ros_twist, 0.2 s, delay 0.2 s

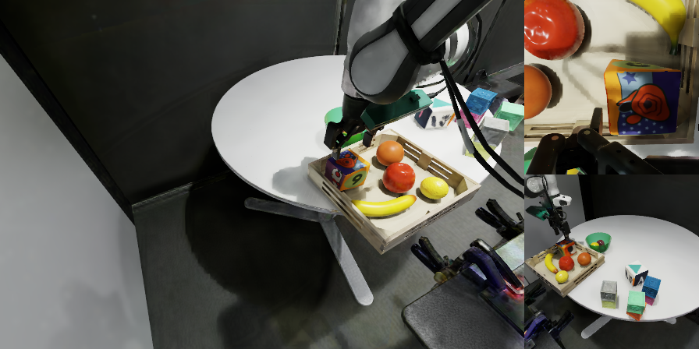R 510 162 118, 0 -1 -100, 2 100 -1, 88. Camera 145 538 554, 66 -25 -71, -42 -90 -8

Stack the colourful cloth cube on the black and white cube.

twist: {linear: {x: 0.002, y: 0.001, z: -0.053}, angular: {x: 0.00, y: 0.00, z: 0.00}}
gripper: {position: 0.088}
